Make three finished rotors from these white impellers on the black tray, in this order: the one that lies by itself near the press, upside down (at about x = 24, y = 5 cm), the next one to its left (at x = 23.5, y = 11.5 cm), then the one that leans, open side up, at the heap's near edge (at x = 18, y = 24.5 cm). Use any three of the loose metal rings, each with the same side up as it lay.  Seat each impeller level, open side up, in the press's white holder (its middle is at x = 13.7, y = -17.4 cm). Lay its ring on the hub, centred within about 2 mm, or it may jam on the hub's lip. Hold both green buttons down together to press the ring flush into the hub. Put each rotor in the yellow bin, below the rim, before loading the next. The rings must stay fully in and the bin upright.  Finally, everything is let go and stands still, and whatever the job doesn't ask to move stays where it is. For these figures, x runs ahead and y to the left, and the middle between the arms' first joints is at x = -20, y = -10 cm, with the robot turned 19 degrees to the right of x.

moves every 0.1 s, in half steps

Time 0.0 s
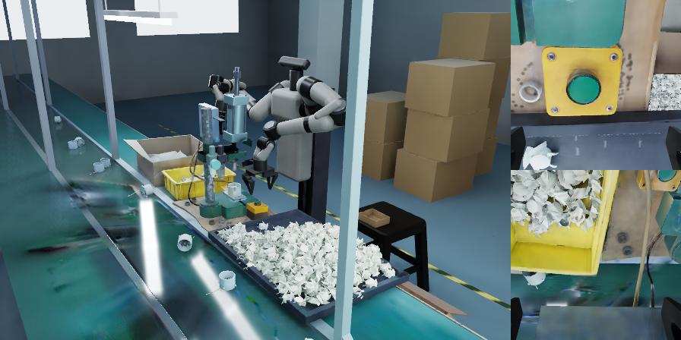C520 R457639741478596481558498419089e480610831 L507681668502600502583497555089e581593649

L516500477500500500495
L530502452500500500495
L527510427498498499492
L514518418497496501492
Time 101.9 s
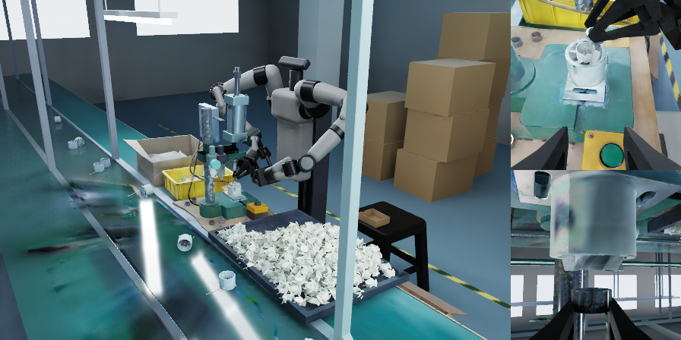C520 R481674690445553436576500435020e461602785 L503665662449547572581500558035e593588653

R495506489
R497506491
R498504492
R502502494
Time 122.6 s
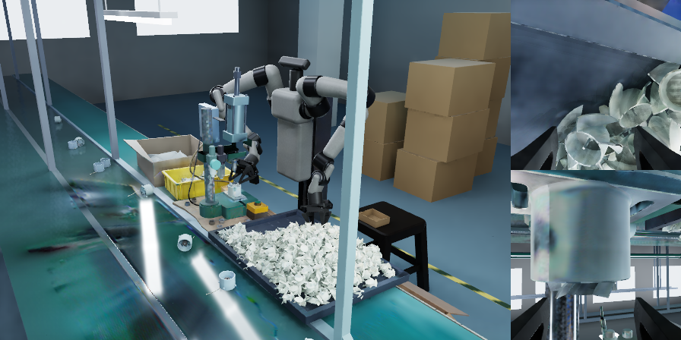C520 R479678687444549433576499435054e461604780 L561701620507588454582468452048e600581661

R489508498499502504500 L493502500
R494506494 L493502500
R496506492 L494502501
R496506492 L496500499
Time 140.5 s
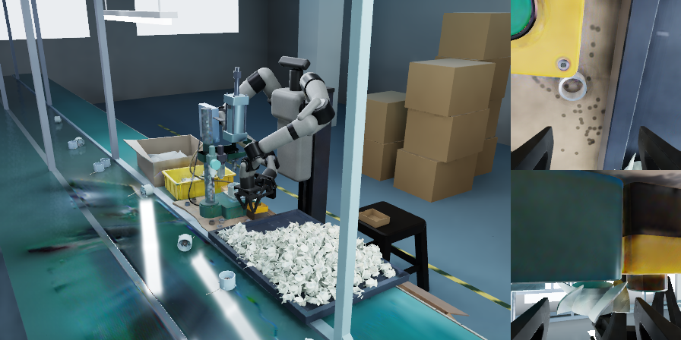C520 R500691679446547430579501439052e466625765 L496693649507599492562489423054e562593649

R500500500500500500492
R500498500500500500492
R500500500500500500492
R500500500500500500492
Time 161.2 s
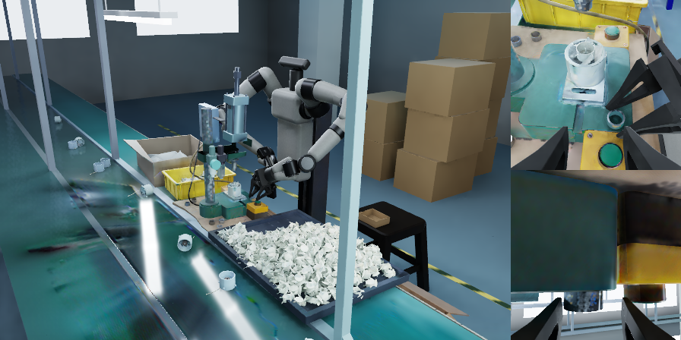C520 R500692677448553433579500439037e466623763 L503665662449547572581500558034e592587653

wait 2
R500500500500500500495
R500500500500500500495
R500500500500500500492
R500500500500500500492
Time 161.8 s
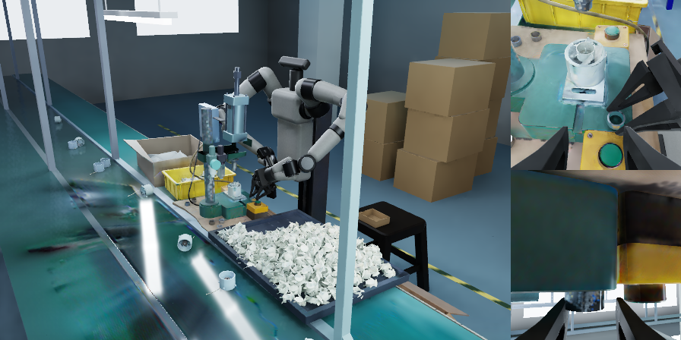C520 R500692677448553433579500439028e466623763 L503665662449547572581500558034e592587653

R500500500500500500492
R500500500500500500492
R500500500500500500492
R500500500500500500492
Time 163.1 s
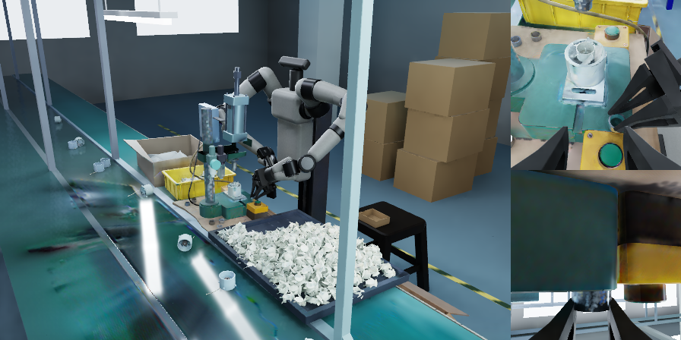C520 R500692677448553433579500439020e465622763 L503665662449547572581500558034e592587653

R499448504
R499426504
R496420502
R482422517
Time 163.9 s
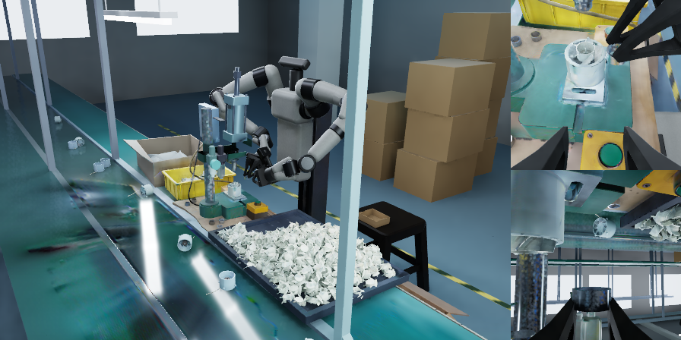C520 R491671686446554435577500436020e461606777 L503665662449547572581500558034e592587653

R464500531
R473498515498502499500
R475502512
R468506515500504500500
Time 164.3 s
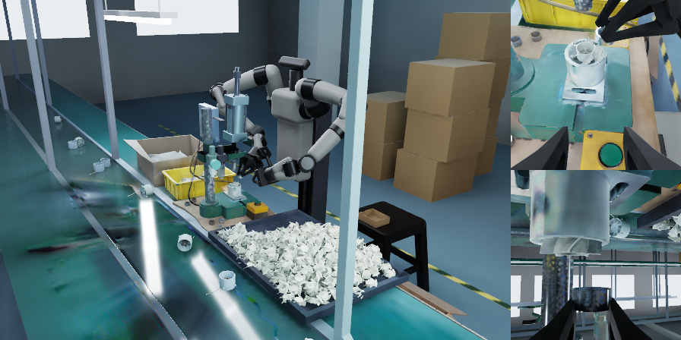C520 R485671690445554436576500435020e461602783 L503665662449547572581500558034e592587653

R474508514
R484506506
R487508501
R492510494
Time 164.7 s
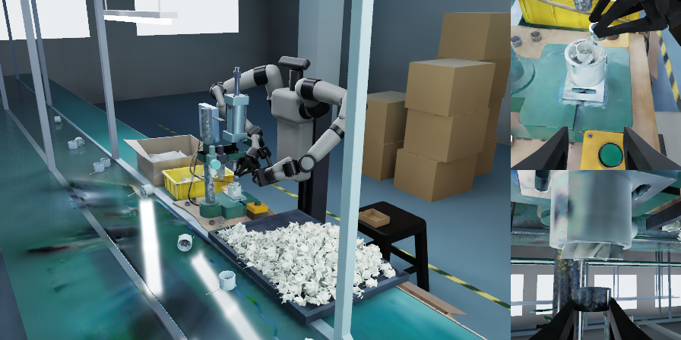C520 R482672691444553436576501435020e461601785 L503665662449547572581500558034e592587653

R494510491
R497510491
R501506488
R501506488
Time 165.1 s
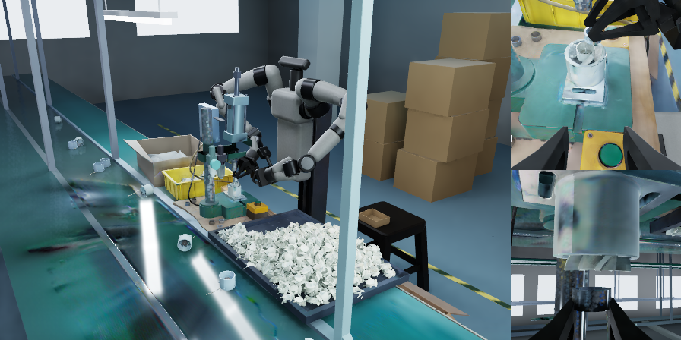C520 R480674690444554437576502435020e461602784 L503665662449547572581500558034e592587653

R498508489
R498504492
R502502494
R503500495
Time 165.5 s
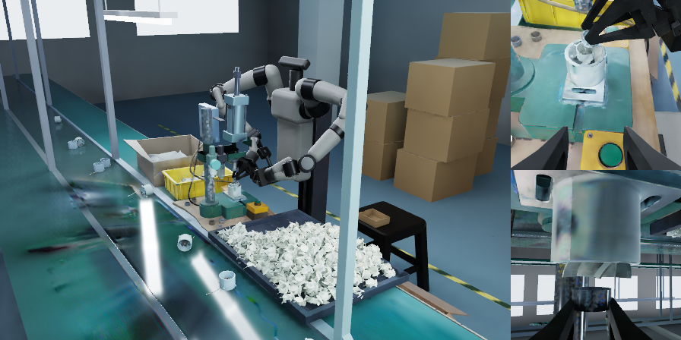C520 R480675690444554437576501435020e461602784 L503665662449547572581500558034e592587653

R503500495
R502500497
R502500497
R501498496
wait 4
R498504499
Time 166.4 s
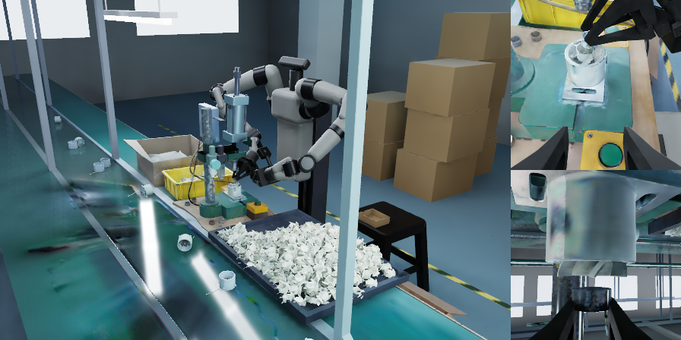C520 R480675689445554436576501435020e461603784 L503665662449547572581500558034e592587653

R497506498
R498508496
R499508494
R499508494
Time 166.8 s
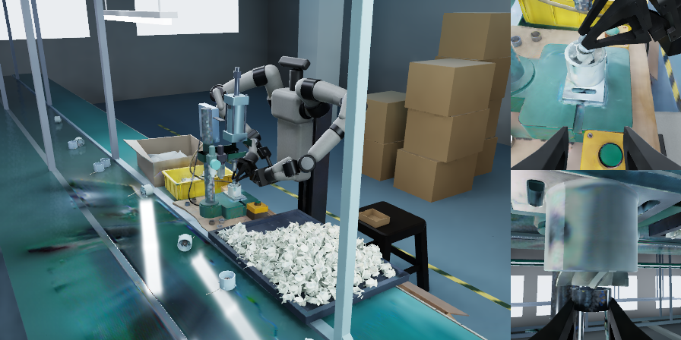C520 R479677688444554436576501435020e461604783 L503665662449547572581500558034e592587653

R498508496
R499506497
R500506500
R500504500
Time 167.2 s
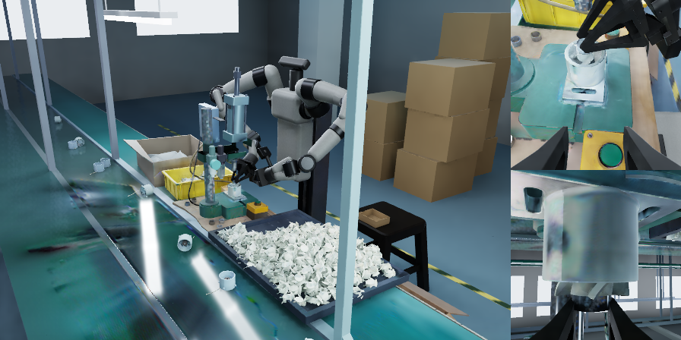C520 R479678688444554437576501435020e461605782 L503665662449547572581500558034e592587653

hold
hold
hold
R503500499500500500517 L500510507492502494495
R502500501500500500517 L498520513485504490495
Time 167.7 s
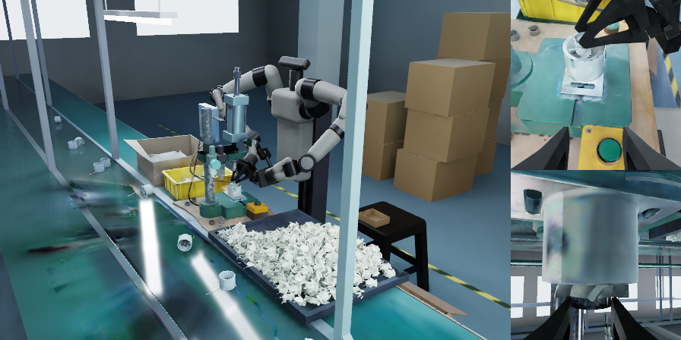C520 R479678688445554436576501435029e461605782 L504667662450550571581499558032e592587654

R500500500500500500512 L498524518477508487492
L497528519471510485492
R511490519 L498532518470510484492
R523480537 L495530521470510484492
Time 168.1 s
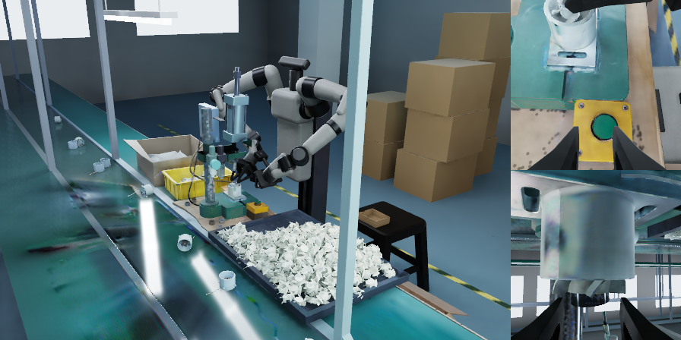C520 R481677689445554436576500435035e461604784 L505674664461569561584500554020e592585654

R520486564509498494500 L494526520473510487492
R501494573515498488500 L494522520478510490492
R488500572517498490500 L494518516482508491494
R492502548512500493500e514476551 L496510514489506495495
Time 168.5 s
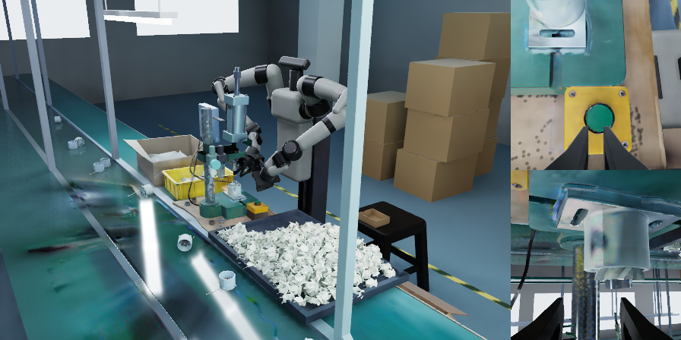C520 R482675700450561439577499436035e463596793 L505678665470580552586500550009e591585654

R496502538511500495500e513484545 L494508513491506496495
R500502536509498494500 L495512511487504494495
R498500535507498493500 L494514516487506494500
R495500533508498496500 L494508516491506496500
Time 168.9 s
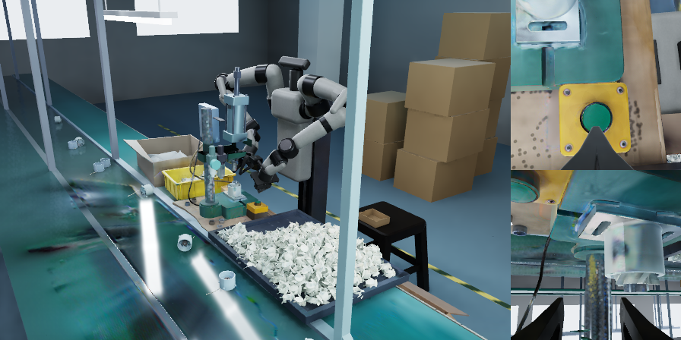C520 R481675707453567442577500437035e466592801 L505681667475585546588500548000e589585654

R500502529508498496500 L495506511492504497500
R502502523508500496500 L496506509494504498500
R503502517 L494504508496504499500
R504500508 L496504509494504498500
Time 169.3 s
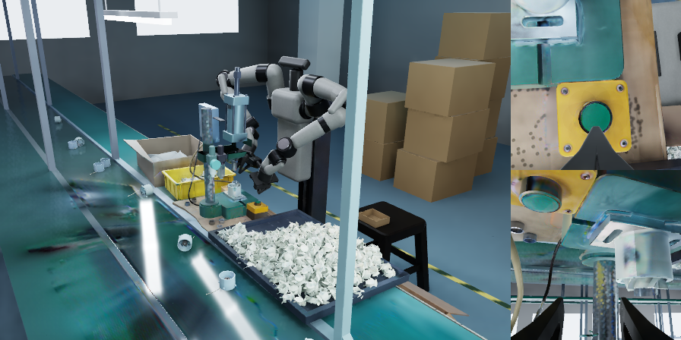C520 R481675711454569445577500436035e467589803 L505682667478588543588499547000e588585653

R504500505 L495506511491504496500
R505500503 L496508514491504496500
R505500503 L494508513491506499500
R503500502 L495508511491506496500
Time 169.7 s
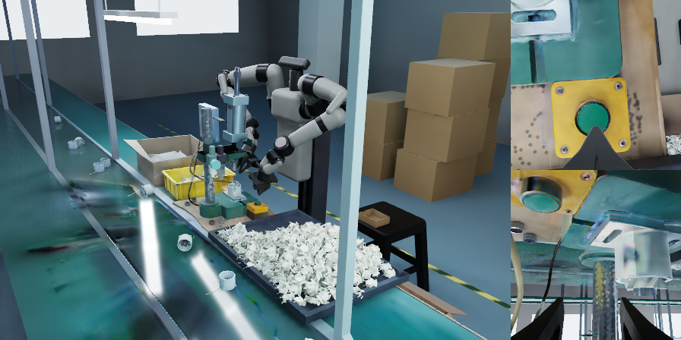C520 R481675711454570445577500436035e468589804 L505684668481590539589499545000e587585653

L496504509494504498500
L493500510
L497500508
L496500507
L497500505
L497500505
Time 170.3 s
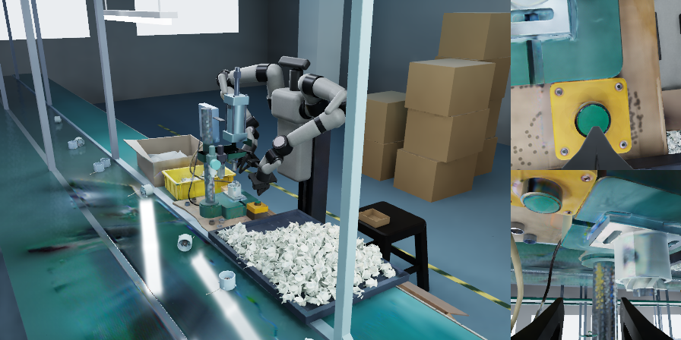C520 R481675711454570445577500437035e468589804 L505685668483592536589499545000e586586653

L498498506
L497498505
L498498503
hold
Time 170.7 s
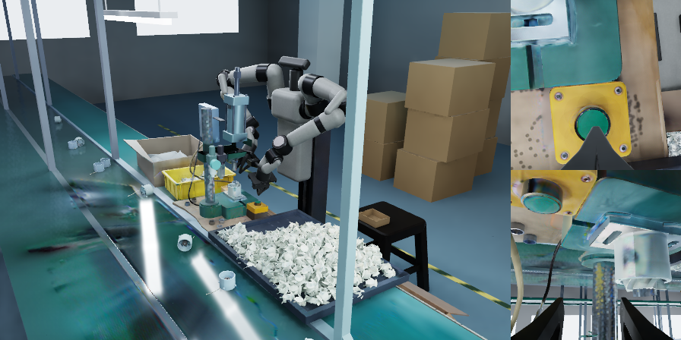C520 R481675711455570445577500437035e468589804 L505684669482591537590500544000e586586653

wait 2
R489516505501508498495 L501506498
R479530510502518497495 L501512498
R466544515504530493492 L503516499
R463550516507534493492 L503516499
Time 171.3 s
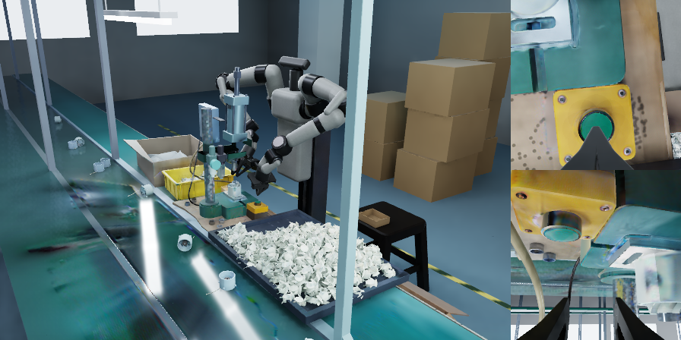C520 R478682714451573453569500427026e466593803 L504685669482591536590501543000e586586652

R474530507502522497492 L504514498
R480528508502518497492 L504514498
R476528508502520497492 L504514498
R477524506503518499492 L504514498
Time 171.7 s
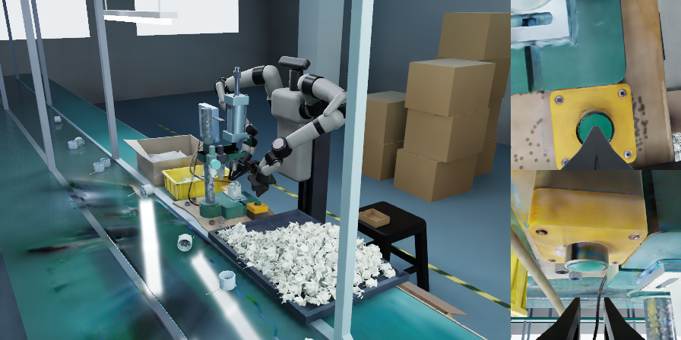C520 R474687716447576462559500419013e465598801 L504687669482591536590501543000e585587652

R490520501500510500494 L504520498
R497520498500504500495 L504524498
R495516497499502502495 L504524498
R493512496 L503520499
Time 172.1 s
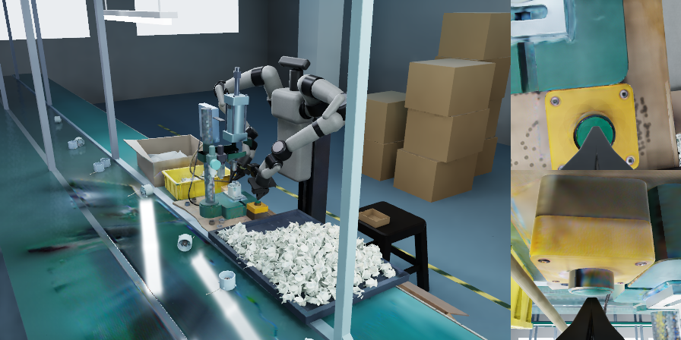C520 R474691717447577463557500418000e464601800 L504690669482591536590501543000e584589651

R493512496 L501518498
R495514497 L504518498
R496508495 L504514498
R495512497 L504514498
